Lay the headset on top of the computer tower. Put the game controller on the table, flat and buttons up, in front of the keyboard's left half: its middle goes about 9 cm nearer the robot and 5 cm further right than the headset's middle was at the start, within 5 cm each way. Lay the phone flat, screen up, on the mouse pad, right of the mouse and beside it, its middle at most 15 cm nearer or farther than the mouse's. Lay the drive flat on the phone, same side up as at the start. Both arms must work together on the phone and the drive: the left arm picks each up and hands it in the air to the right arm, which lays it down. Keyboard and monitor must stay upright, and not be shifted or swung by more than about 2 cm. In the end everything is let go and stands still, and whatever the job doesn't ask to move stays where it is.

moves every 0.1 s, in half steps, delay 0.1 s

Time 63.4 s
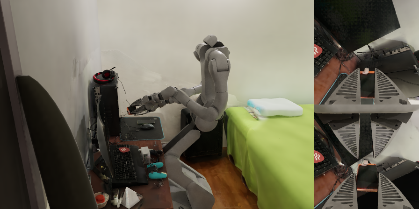C521 R452693727404522482472417548061e612655780 L452684714415546524470418550039e579659626

L520496502500502498531
L516496500500500498518
L512496499
L510498499
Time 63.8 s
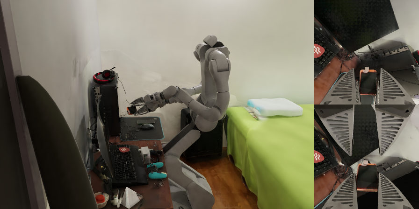C521 R452693727404522482472417548061e612655780 L455683713415546524470418549069e583660627

L510496499
L512496497e523504507
L510498497e525506511
L510502505
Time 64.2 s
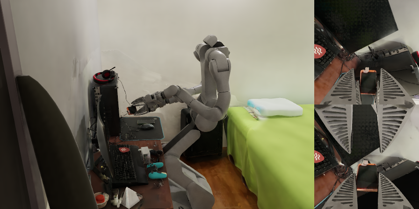C521 R452693727404522482472417548061e612655780 L456682712415546524469419549069e585660627

L503500506
hold
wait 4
R497508510498502498500e500500498
R490526533495506491500e501502492
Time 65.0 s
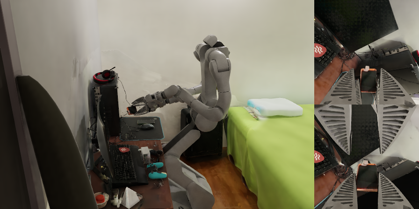C521 R452693727404522482472417548061e612655779 L457682713415547524469419549069e587661628

R482552571492512483500e500504480
R485578599484516476500e501506472
R497598622479520470500e504506464
R513610640474524465500e504504460
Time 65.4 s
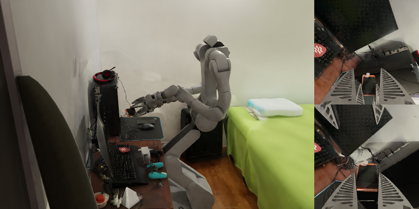C521 R449704744406533488466425557061e612656776 L457682713415547524469419549069e587661628

R534612651465528466500e506504458
R558610655459530467500e509502457
R582602652457532471500e511498457
R601586642456532477500e514496461
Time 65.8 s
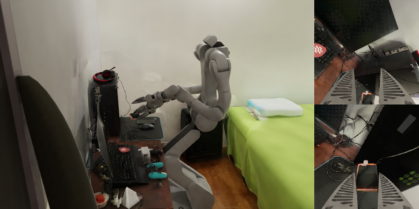C521 R456725776415552496466450580061e612657769 L457682713415547524469419549069e587661628

R615572631458532481500e516494464
R620556616459530488500e516494467
R615538595465528492500e515492471
R604526578472524497500e515492475
